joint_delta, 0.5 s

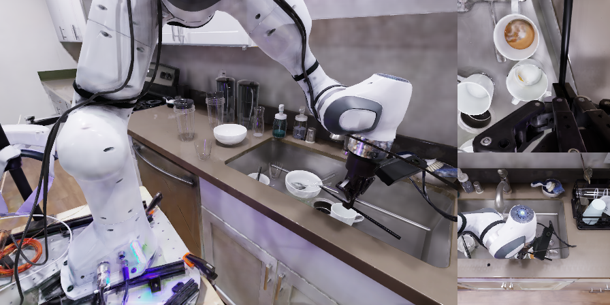R joints -12 25 -19 -113 14 136 -118, 528 -297 49, -1 3 -100, -99 17 1, 6. Camera -31 -491 469, 53 72 -46, 80 -60 -1

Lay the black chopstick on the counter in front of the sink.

R454424524350489571273494
